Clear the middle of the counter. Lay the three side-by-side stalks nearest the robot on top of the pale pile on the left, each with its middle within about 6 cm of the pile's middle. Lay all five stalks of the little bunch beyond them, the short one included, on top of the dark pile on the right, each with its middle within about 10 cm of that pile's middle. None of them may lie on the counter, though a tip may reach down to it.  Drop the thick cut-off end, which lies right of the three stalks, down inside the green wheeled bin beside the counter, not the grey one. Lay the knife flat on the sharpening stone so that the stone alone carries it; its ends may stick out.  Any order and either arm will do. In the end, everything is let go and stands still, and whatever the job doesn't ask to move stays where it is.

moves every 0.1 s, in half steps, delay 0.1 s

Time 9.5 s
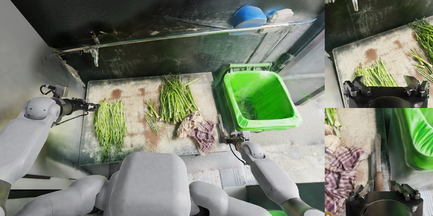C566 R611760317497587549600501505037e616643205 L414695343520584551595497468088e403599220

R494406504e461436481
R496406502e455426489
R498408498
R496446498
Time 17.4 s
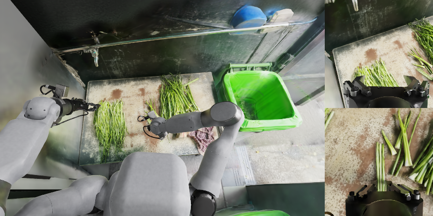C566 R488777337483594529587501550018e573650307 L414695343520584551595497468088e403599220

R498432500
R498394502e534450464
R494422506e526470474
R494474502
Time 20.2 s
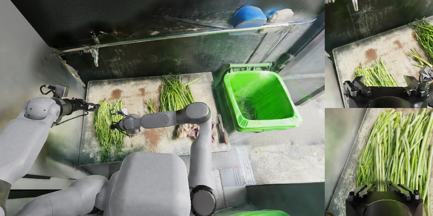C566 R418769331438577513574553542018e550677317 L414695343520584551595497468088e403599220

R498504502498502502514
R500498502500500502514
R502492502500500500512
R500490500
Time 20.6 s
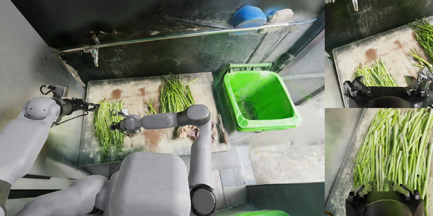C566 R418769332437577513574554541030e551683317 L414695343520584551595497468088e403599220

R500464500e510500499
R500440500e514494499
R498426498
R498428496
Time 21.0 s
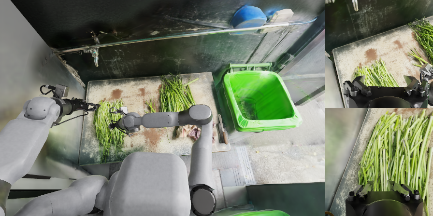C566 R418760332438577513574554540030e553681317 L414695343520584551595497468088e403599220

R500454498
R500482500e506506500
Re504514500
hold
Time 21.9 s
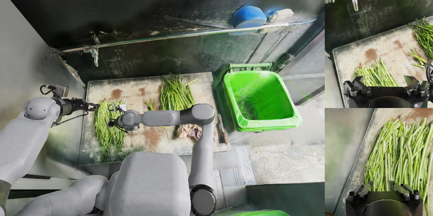C566 R422757334440579514575550544030e555676316 L414695343520584551595497468088e403599220

R655574626523490462500e529418490
R700568645523492454500e531406484
R729548649521496452500e533406478
R730526633517498455500e528414474
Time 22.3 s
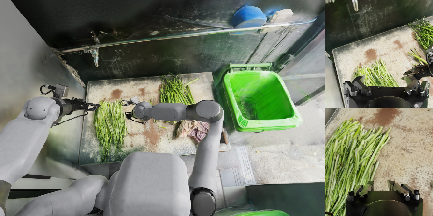C566 R459771359463590523581519555030e560661314 L414695343520584551595497468088e403599220

R698506605509502461500e520432477
R629496563504504476500e513458483
R554494528503502492500e505482492
R510498505
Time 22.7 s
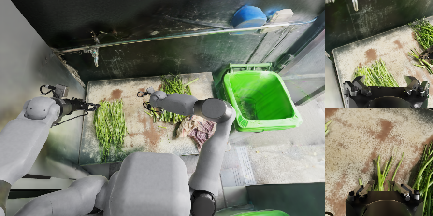C566 R487771374481594528584501555030e564651310 L414695343520584551595497468088e403599220

hold
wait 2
R494504496
R488506495
R490516497
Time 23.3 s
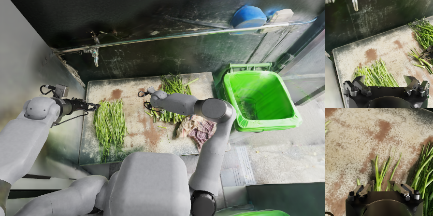C566 R486771373481594528583501555030e563651311 L414695343520584551595497468088e403599220

R492522501e478506507
R496522506e480504507
R499516508
R500508506500500498470
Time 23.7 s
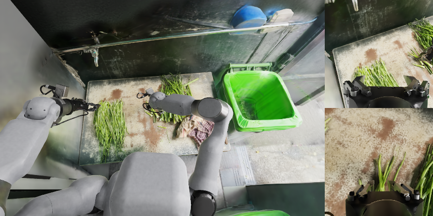C566 R484775374480594528583501555030e560651312 L414695343520584551595497468088e403599220

R500506502500500498470
R500502502500500500480
R502502502500500500492
R502502502500500500492
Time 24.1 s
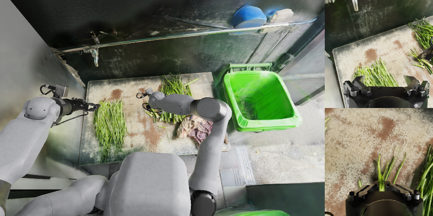C566 R484775374481594528583501556010e560652312 L414695343520584551595497468088e403599220

R502502502500500500492
R502490502
R502478500
R498444500
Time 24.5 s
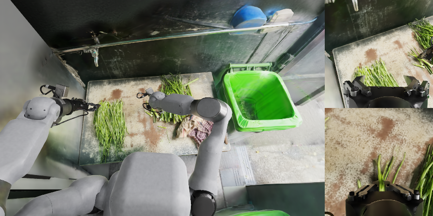C566 R485774374481594528583500555010e560650311 L414695343520584551595497468088e403599220

R496422498
R496408502
R498412500
R496446500e495458482
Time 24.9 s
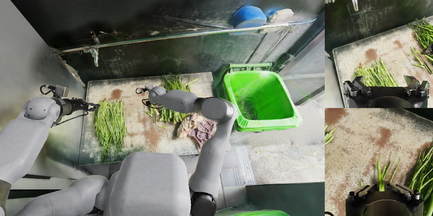C566 R485758374481594527583501555010e562643308 L414695343520584551595497468088e403599220

R496480500e489476493
R500502496
hold
R498498496
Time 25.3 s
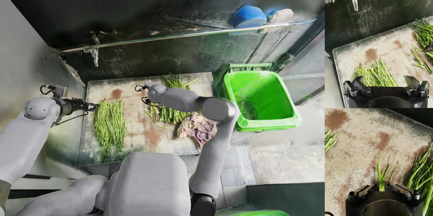C566 R484756374481594528583500556010e561639306 L414695343520584551595497468088e403599220

hold
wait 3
R530496522502510502492e516502497
R609490571506534504492e557510486
R712488614510560503492e602520471
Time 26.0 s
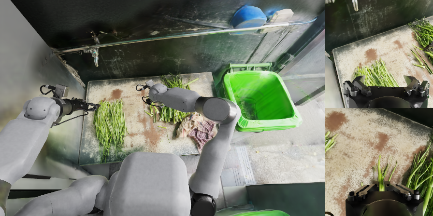C566 R492754379482593531588501548010e568640304 L414695343520584551595497468088e403599220

R778494615512574503492e623530456
R774504578508570501492e613530452
R691510535504548500492e574522463
R581506511502520500492e529510484
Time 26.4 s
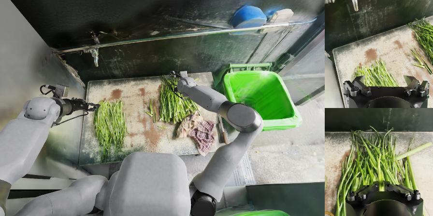C566 R542754396498591542600500504010e585644297 L414695343520584551595497468088e403599220

R514502501
hold
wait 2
R500530500
R500560500
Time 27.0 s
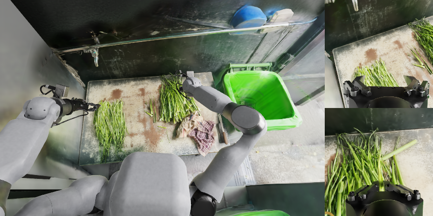C566 R544755397498590543600501502010e588646297 L414695343520584551595497468088e403599220

R504562496
R504534498
R502514504
R502506504500498500514
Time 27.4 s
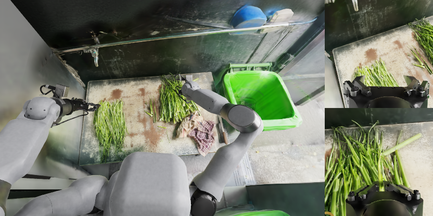C566 R544764396498591542600501502010e587649298 L414695343520584551595497468088e403599220

R502502502500498500514
R504496502500500500512
R504492502
R502456502500500500540
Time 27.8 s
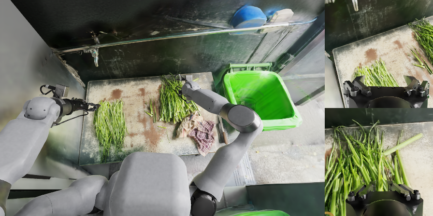C566 R544764396498591542600501503022e587648298 L414695343520584551595497468088e403599220

R502420502500500500540
R500400504502500500540
R498402502502500500535
R500444502500500500524e495466484
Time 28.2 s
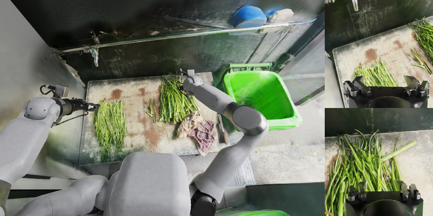C566 R544747396498591541600501503074e588642295 L414695343520584551595497468088e403599220

R500480502500500500513e494484494
R504502498
hold
hold
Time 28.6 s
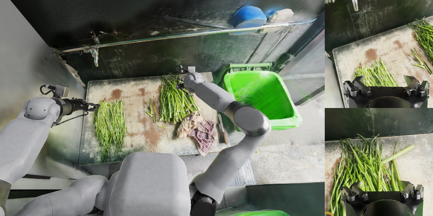C566 R544744396497591541600501503086e586640295 L414695343520584551595497468088e403599220

R475512492500498498500e493506509
R402544467498490496500e474526532
R308580423494478496500e452554559
R251598373488472499500e435576573
R253588340486474501500e431586571
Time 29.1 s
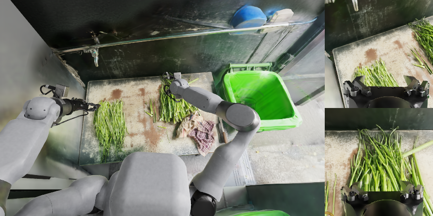C566 R514756384497592539599498513086e580648302 L414695343520584551595497468088e403599220

R293562340488478503500e438582554
R368534385490486505500e460556533
R444514448494494502500e483526513
R489502491
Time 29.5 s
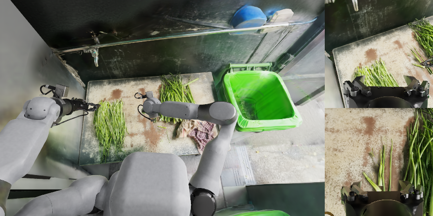C566 R485765362492594532597501523086e570659310 L414695343520584551595497468088e403599220

hold
hold
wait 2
R498522506
R497538512
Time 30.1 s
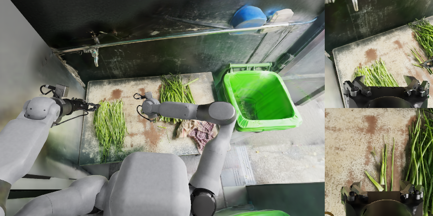C566 R485765362492594533597501523086e570662311 L414695343520584551595497468088e403599220

R499540512e503550508
R499530512e508554505
R497526508
R497522508
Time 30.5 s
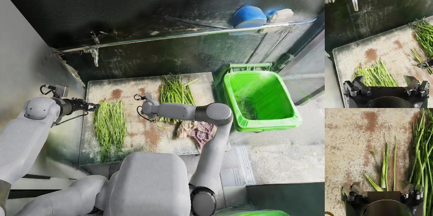C566 R484772364492594532597501523086e570669312 L414695343520584551595497468088e403599220

R497518508502498502500
R500516506e506530500
R502514504e508532499
R498510504
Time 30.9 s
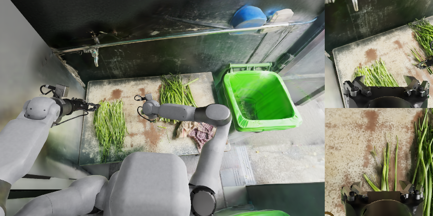C566 R484776365491594533597501524086e570673313 L414695343520584551595497468088e403599220

R498508506
R500510506
R498510504
R500508502
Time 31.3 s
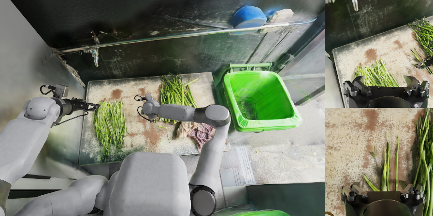C566 R484777366491594533597501524086e570675313 L414695343520584551595497468088e403599220

R500504500500500500495e502512500
R502502500500500500495e502512500
R502500502500500500492
R500500502500500500492
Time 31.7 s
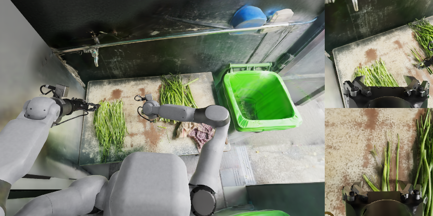C566 R484778366491594533597501524081e570676313 L414695343520584551595497468088e403599220

R500500502500500500492
R500500500500500500492
R500500500500500500492
R500502500500500500492
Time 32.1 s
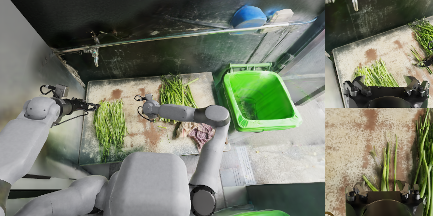C566 R484777366491594533597501523072e570676313 L414695343520584551595497468088e403599220

R500502498500500500492
R502502498500500500492
R502502498500500498492
R502504498500500498492
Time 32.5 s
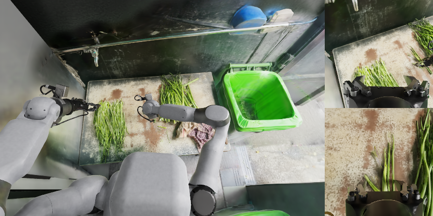C566 R483777366491594533597501524063e570676313 L414695343520584551595497468088e403599220

R502504498500500500492
R504504500500500500492
R504504498498500500492
R504504498498500500492
